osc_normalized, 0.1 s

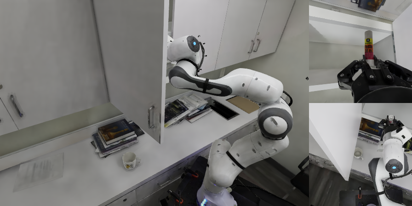R 534 -81 701, 87 -13 -47, 15 99 0, 30. Camera -58 636 1056, 48 -67 -56, -81 -59 0

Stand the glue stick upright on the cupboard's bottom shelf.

[0.001, 0.003, -0.002, 0.005, -0.005, 0.002, 0.99]
